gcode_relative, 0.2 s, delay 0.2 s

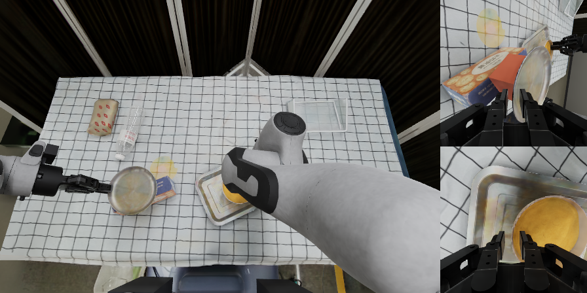R 423 -123 67, -9 10 -99, -59 80 13, 21. L 348 310 173, 0 -77 -64, 3 -64 77, 17. Camera 219 -12 833, 37 0 -93, 2 -100 1

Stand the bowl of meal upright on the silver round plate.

T1 G91 G1 X0.4 Y-0.1 Z0.1 A0.0 B0.0 C0.0 S20.8
T2 G91 G1 X0.1 Y-0.4 Z0.2 A0.0 B0.1 C-0.1 S38.5
